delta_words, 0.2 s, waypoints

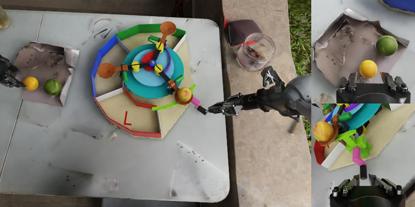R 187 848 314, -74 67 7, 52 50 69, 21. L -468 825 418, 23 97 12, 47 0 -88, 56. Camera 896, 0 93 37, 100 0 0

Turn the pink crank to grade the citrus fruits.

R left 2 down 2 tipaway 0 open 10 L right 1 tipaway 0 open 1
